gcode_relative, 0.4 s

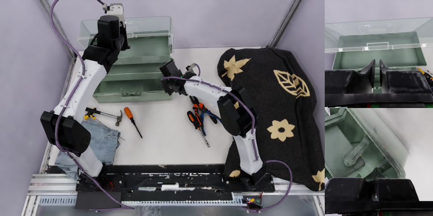R 443 40 102, 65 15 -75, -60 -51 -62, 0. L 492 200 355, 93 0 -36, 0 -100 -2, 10. Camera -175 10 948, 50 4 -86, 1 -100 -4

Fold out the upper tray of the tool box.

T1 G91 G1 X-0.2 Y-0.4 Z0.4 A0.2 B-0.1 C0.4 S0.0
T2 G91 G1 X-34.0 Y-18.7 Z-57.0 A0.0 B2.5 C-5.7 S30.0
